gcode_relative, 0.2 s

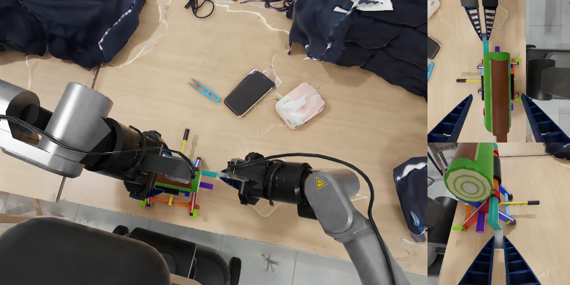R 285 -126 129, -4 74 -67, 100 5 0, 12. L 244 9 240, 2 -34 -94, -100 -6 0, 76. Camera 189 -120 911, 21 6 -98, 26 -97 0

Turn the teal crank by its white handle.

T1 G91 G1 X0.2 Y0.5 Z0.4 A0.0 B0.0 C0.0 S0.0
T2 G91 G1 X0.0 Y0.0 Z0.0 A0.0 B0.0 C0.0 S76.4
